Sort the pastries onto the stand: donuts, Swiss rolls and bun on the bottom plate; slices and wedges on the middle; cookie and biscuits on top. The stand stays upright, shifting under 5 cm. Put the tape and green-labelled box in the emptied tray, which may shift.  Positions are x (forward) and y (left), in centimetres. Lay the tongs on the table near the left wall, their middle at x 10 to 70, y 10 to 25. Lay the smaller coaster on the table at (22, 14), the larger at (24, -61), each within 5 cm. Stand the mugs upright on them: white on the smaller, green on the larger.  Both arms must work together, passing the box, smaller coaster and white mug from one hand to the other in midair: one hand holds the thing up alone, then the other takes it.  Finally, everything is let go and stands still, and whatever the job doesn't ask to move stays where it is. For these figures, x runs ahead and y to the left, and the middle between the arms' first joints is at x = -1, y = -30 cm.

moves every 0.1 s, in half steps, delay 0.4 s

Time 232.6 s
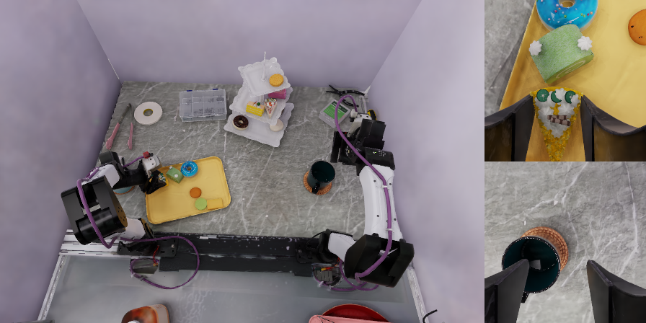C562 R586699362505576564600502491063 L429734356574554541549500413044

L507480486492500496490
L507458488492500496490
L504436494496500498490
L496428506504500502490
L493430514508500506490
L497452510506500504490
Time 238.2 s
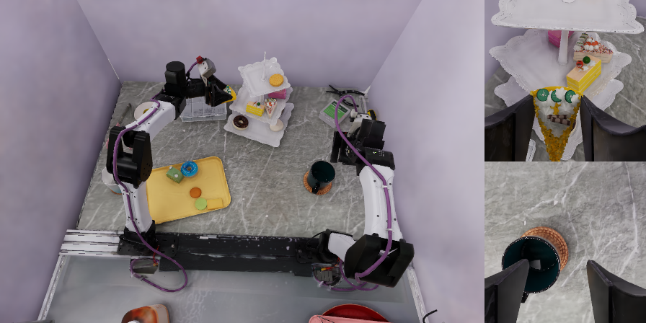C562 R586699362505576564600502491063 L495685421595509529529495405044

L532510536512490497490
L524520533510490497490
L518518531510490497490
L516520529510492497490
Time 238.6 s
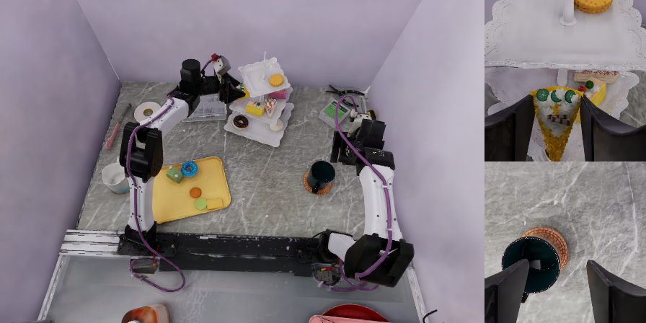C562 R586699362505576564600502491063 L505685425596507529529496404044

L513516525510492497490
L513510525512492495490
L513512525512492495490
L511508525512492495490
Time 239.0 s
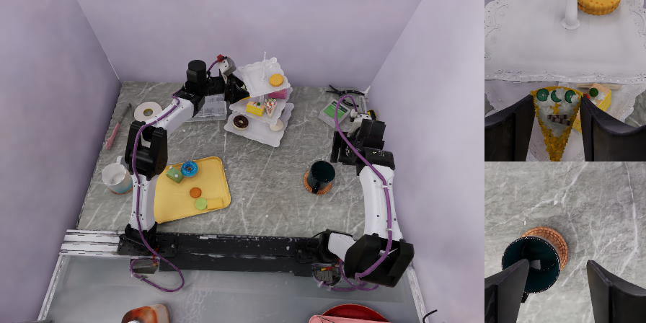C562 R586699362505576564600502491063 L508689426595508529529495405044

L511512523510492497490
L511512521510492497490
L511512521510492497490
L509508521510492497490
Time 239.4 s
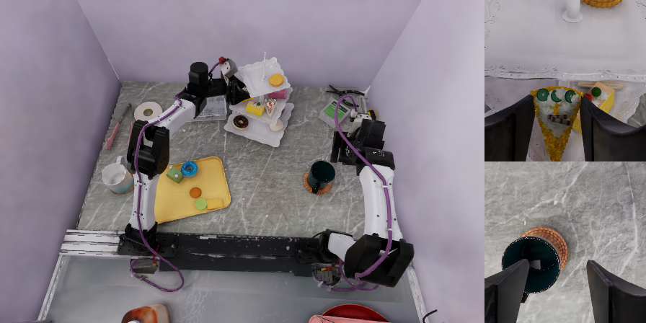C562 R586699362505576564600502491063 L509691426595508529529495404044

L507506522510492497490
L505502522510492497490
L505502522510492497490
L505502522510492497516
